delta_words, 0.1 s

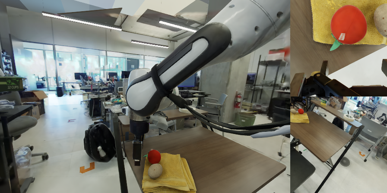R -16 323 422, 0 100 -1, -6 0 -100, 89. Camera 372, 0 17 99, 100 -3 0

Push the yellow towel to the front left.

R down 1 tipaway 0
